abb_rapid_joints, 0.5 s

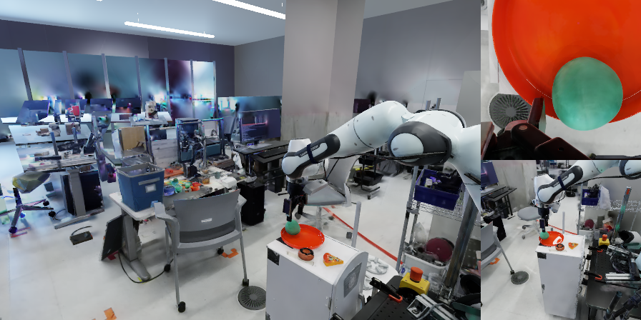R joints 14 32 -19 -95 13 125 -20, 677 -21 86, -1 1 -100, -18 98 1, 86. Camera -1 772 626, 77 -57 -27, -60 -80 0
MoveAbsJ [14.4,31.8,-19.3,-94.9,12.5,124.8,-20.0], vmax, fine, tool0;
g_MoveTo 85.9;

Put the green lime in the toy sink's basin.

MoveAbsJ [14.3,33.6,-19.3,-92.4,12.1,124.3,-19.1], vmax, fine, tool0;
g_MoveTo 86.4;
